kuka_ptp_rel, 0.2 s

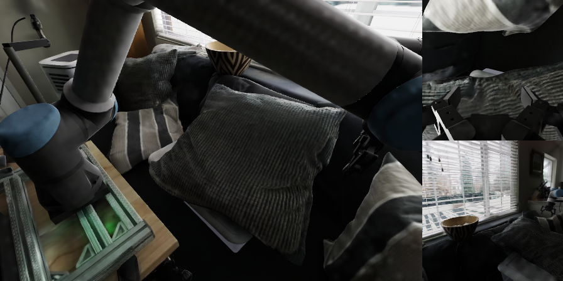R joints -239 -51 77 -111 -75 21, 529 -499 424, 18 20 -96, -97 -14 -21, 85. Camera 37 -537 781, 52 59 -61, 72 -69 -5

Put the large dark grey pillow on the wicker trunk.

PTP_REL {A1 -0.09, A2 1.83, A3 0.21, A4 -2.08, A5 0.09, A6 -0.10}
GRIP(85.0)
